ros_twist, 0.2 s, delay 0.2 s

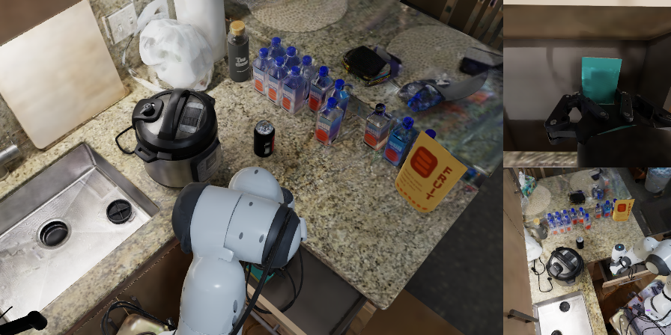R 418 -9 56, -9 0 -100, 41 91 -3, 71. Camera -153 -152 1422, 53 18 -83, 31 -95 -1

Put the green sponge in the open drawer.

twist: {linear: {x: 0.000, y: 0.000, z: 0.000}, angular: {x: 0.01, y: 0.01, z: 0.00}}
gripper: {position: 0.086}
